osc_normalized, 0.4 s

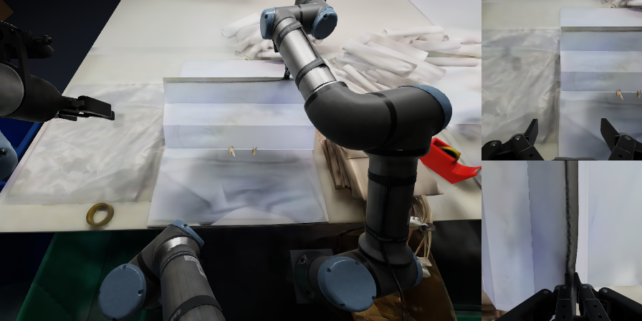R 806 -250 207, 0 0 -100, 100 -3 0, 8. L 375 331 423, 49 -2 -87, -2 -100 1, 87. Camera 74 -7 751, 47 -2 -88, -3 -100 1

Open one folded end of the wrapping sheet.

[-0.364, 0.010, 0.268, 0.000, 0.000, 0.000, 1.00, 0.000, 0.000, 0.000, 0.000, 0.000, 0.000, -0.99]
